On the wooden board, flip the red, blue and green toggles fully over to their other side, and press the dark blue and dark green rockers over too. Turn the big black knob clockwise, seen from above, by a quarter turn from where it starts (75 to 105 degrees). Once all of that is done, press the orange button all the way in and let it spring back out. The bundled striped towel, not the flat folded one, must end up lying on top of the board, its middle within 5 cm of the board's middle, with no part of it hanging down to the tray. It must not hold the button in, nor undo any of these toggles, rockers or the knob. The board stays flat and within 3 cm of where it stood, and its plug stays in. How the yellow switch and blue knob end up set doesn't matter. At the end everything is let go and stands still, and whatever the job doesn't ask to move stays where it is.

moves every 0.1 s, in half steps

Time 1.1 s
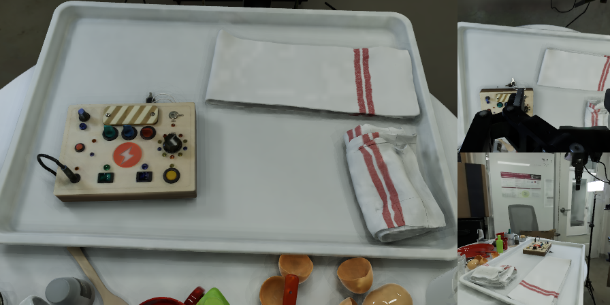C562 R485536380512599501599488506088e511429488

R496514483500500500461
R493528464500500503461
R489546441500500503463
R485556424500500503473
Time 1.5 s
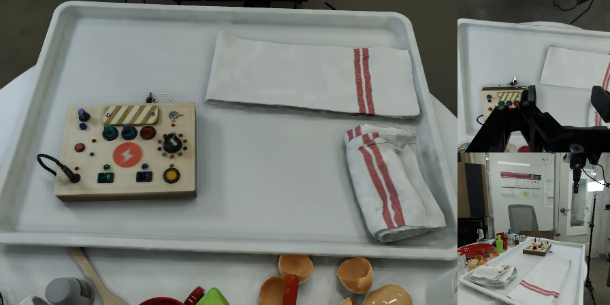C562 R484540377510599500599490506060e511429483

R483562412501500502483
R484546426501500502493
R483546425
R482546421
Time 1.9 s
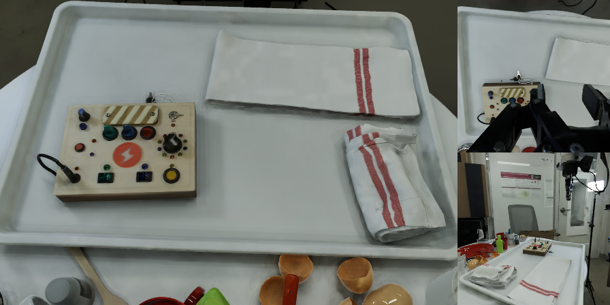C562 R483548368509600501599491505048e510429469

R480550412498498501500
R481540429
R482544426
R480548422500498503500
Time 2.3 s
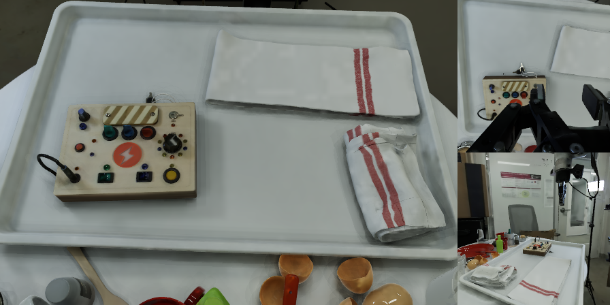C562 R481555359508600501600492505048e509430457

R480552412
R483542428
R483546425500498503500
R484550419
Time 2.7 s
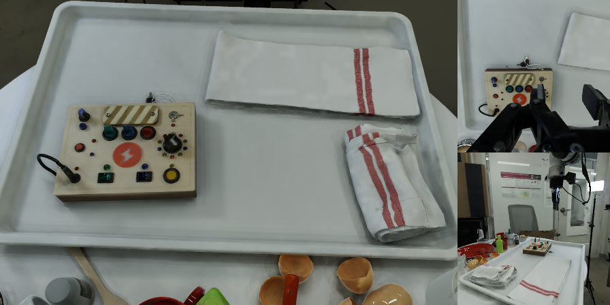C562 R479562351506600501600494505048e509434445

R481554411500498503500
R486544425
R486548422
R488552418498498501500
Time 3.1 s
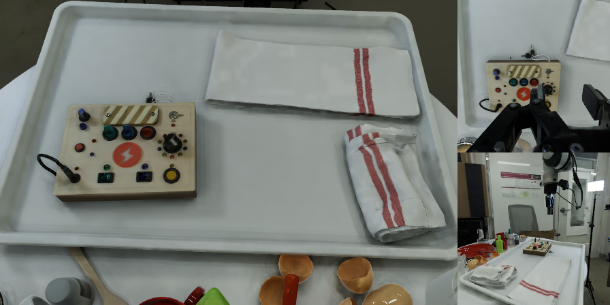C562 R477569342505600502600495505048e509439434

R486558410
R487546427497498503500
R485550424
R483554422
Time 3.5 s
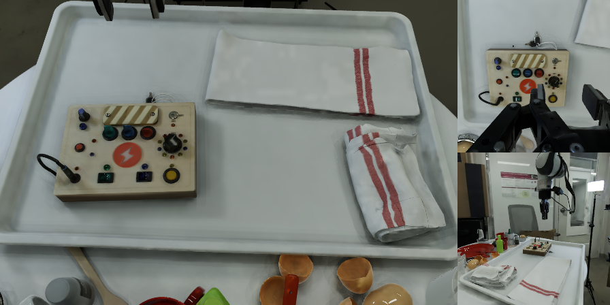C562 R475576333503600502600497505048e510445424

R483558412498500501500
R484548426
R483554425
R483558422498500501500
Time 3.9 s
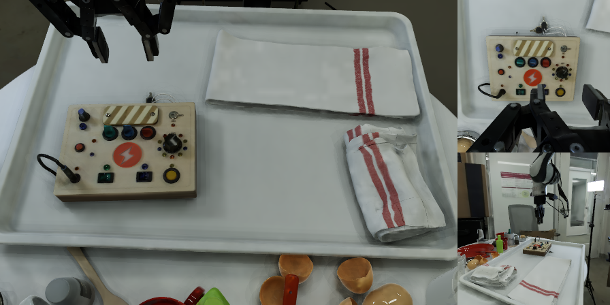C562 R473584325501600502600498506048e509453415

R482564415
R487550429
R488558431
R490562433497502500500
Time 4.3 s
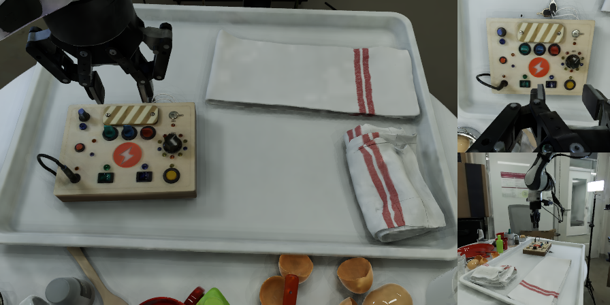C562 R471592317500600502600500506048e508462408

R490564433
R492556438
R493552446
R494546453
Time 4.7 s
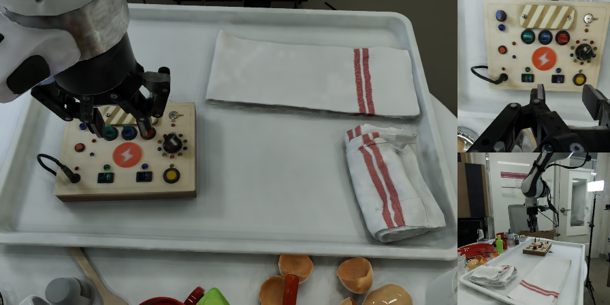C562 R470600311499600502600501507048e507470403

R493540458
R496532464
R497524469
R499520472
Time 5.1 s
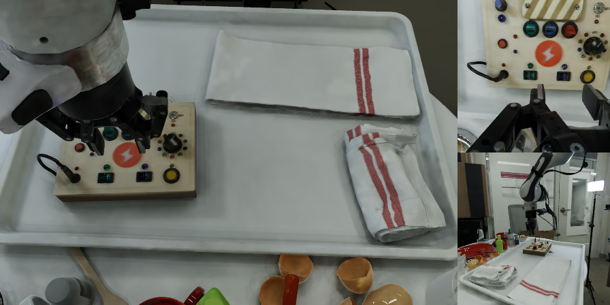C562 R469605308499600502600501507048e506476400

R501518473
R502518475
R502518477
R502516477
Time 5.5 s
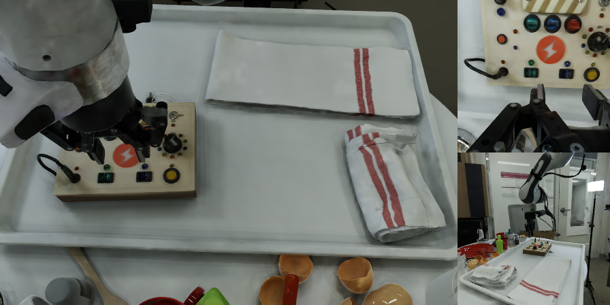C562 R469608306499600501600501507048e506479399

R503512482
R503506485
R504502486
R502500487
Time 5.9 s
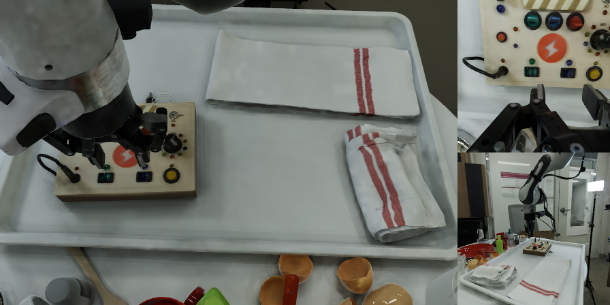C562 R469609305498600501600502507048e505480398

R504500489
R504500489
R503500492
R502500496
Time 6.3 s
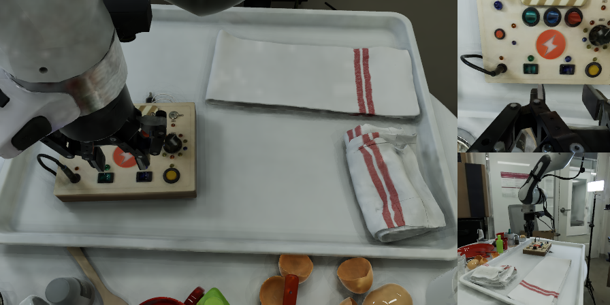C562 R469609304500600501600500506048e505481398

R500502497
R502502499
hold
hold
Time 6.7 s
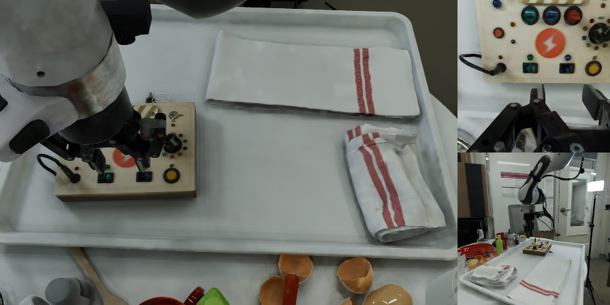C562 R469609304501600501600499505048e504482398

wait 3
R490512506
R482522510501502502500
R481526511
R484532509
R489530502
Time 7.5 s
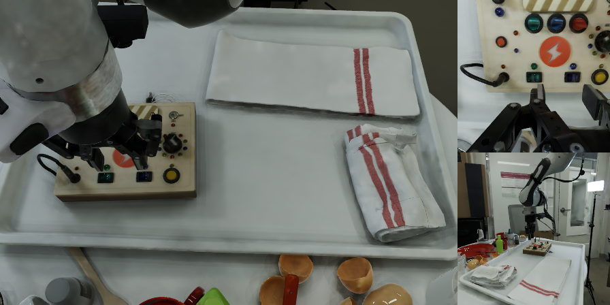C562 R467613306501600503600499504048e503483398

R493528495
R495524491
R497524490
R495522491
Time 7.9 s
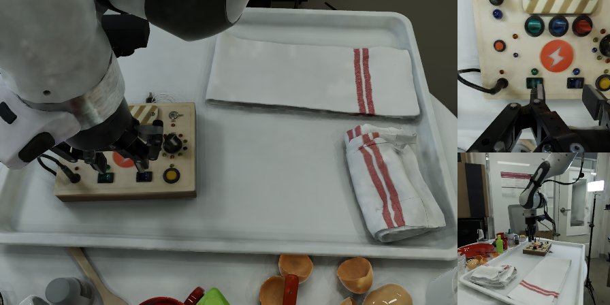C562 R467616306501600504600499504048e503486397

R495522491
R494518490
R494512490
R495508488
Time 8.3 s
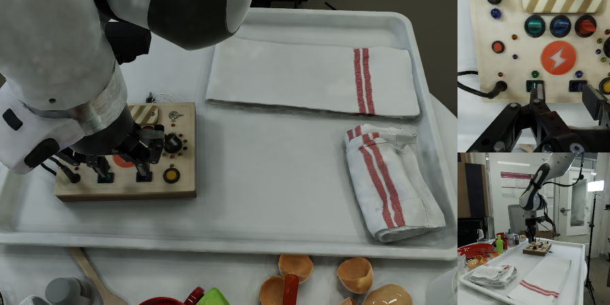C562 R467619306501600504600499504048e503487396

R497504490
R497502490
R495502491
R496502493
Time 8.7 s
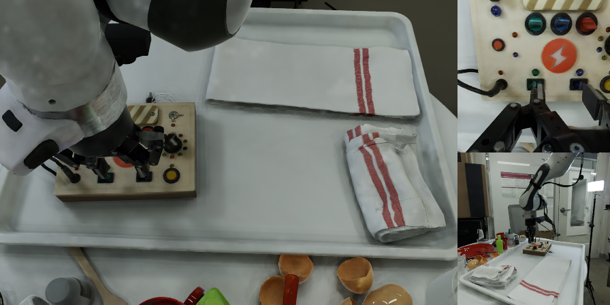C562 R467619306500600503600500504048e503487396

R496504495
R497502497
hold
hold
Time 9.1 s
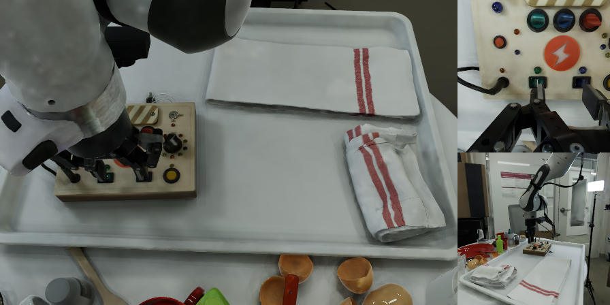C562 R467619305500600501600500504048e503488396

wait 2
R501508502
R501516502
R501516502
R500516500
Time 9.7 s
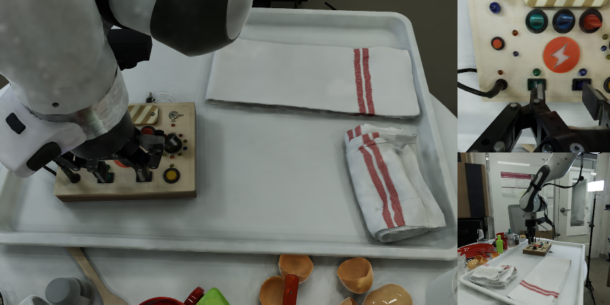C562 R467621305500600502600500504048e503489396

R499514498
R499512498
R497512497
R499514496
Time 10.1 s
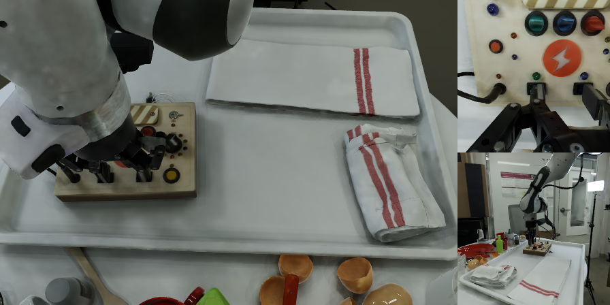C562 R467622306500600502600500504048e503490396

R498514494
R499518496
R499522496
R500522497
R499522498
R499522498
R499522498
R499522498
R499522498
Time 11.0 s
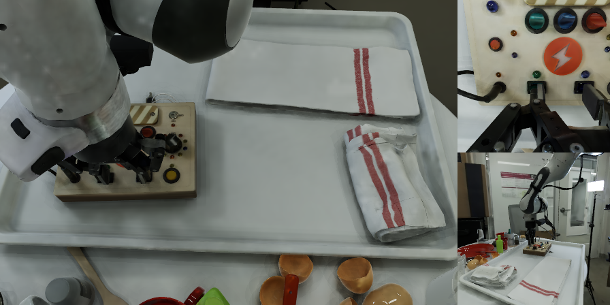C562 R467623305500600501600500504048e503490396

R500522500
R498520501
R498520501
R498520501
R498520501
R498520501
R498520501
R498520501
R498520501
R498520501
R498496501
R498472501
R498454501500492500500
R498436501500486500500
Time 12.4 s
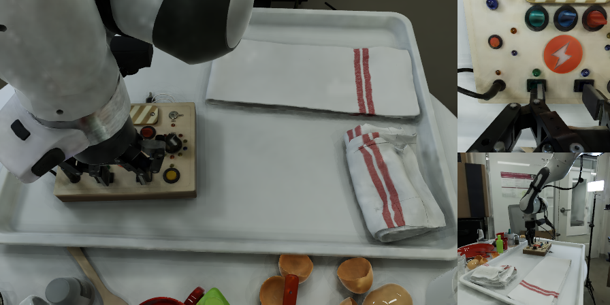C562 R467622304500600501600500505048e503490396

R505426506500474500500
R515422514503464500500
R536434535504456499500
R554446554507450499500
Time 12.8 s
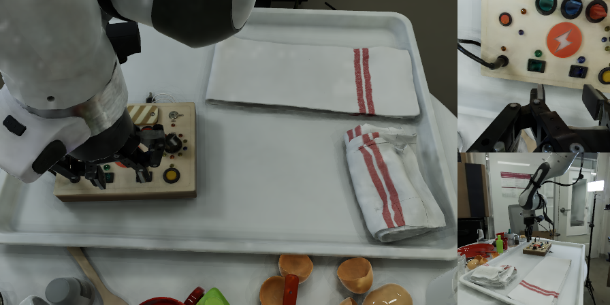C562 R469616302500600499598500522048e503486397

R566460577507448499500
R570468588504450502500
R552470579504462502500
R541476581503464503500
